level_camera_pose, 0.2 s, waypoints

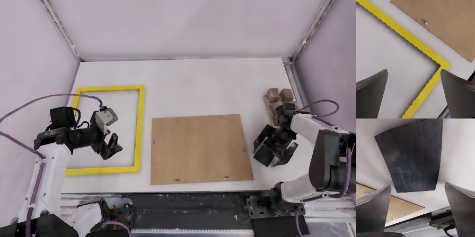R 335 839 313, -1 100 -2, 75 0 -66, 84. L -249 698 330, 59 65 48, 64 -1 -77, 82. Camera 856, -2 86 51, 100 3 0
R584710328499600498575500434084 L438675332559565548564499423082

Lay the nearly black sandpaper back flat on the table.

R584704326499600496575498434085 L438675332559565548564499423083
